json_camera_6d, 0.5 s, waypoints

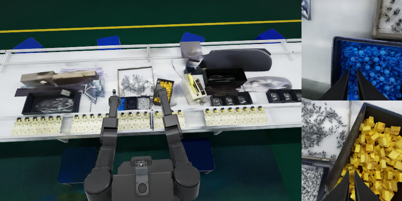R 67 -74 1365, -12 -14 98, 98 -18 9, 8. L -316 30 1405, -17 23 96, 98 -7 19, 14. Camera 1329, 0 -43 -90
{"right": {"position": [0.067, -0.074, 1.365], "rotation": [-0.165, -0.974, -0.155, 0.979, -0.181, 0.093], "gripper": 0.008}, "left": {"position": [-0.316, 0.030, 1.405], "rotation": [-0.110, -0.970, 0.215, 0.979, -0.069, 0.191], "gripper": 0.014}}

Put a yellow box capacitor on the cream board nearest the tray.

{"right": {"position": [0.066, -0.074, 1.365], "rotation": [-0.166, -0.974, -0.156, 0.979, -0.182, 0.093], "gripper": 0.000}, "left": {"position": [-0.318, 0.032, 1.409], "rotation": [-0.113, -0.969, 0.222, 0.980, -0.072, 0.184], "gripper": 0.015}}
